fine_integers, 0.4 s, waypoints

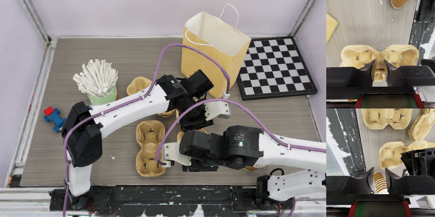R 93 -86 182, 29 32 -90, 95 1 31, 35. L 207 -75 148, -1 -48 -88, -100 -1 2, 26. Camera -176 23 951, 49 0 -87, 0 -100 -1
9285,-8609,18221,-20885,-22296,-6943,3516,20696,-7479,14781,19505,-19206,4828,2640

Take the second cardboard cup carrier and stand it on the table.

10214,-6197,15753,-20791,-22114,-7139,3528,20666,-7472,14778,19491,-19210,4811,1360
